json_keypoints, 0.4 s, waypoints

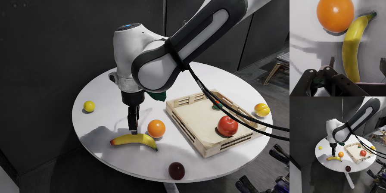R 610 313 89, 0 0 -100, -81 59 0, 77. Camera 199 536 531, 69 -45 -56, -56 -82 -3
{"arm": {"points": [610.8, 312.9, 209.3, 649.5, 284.3, 89.2, 571.4, 341.5, 89.4]}}

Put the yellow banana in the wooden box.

{"arm": {"points": [617.9, 310.0, 143.7, 655.5, 280.5, 23.4, 578.9, 340.2, 24.0]}}
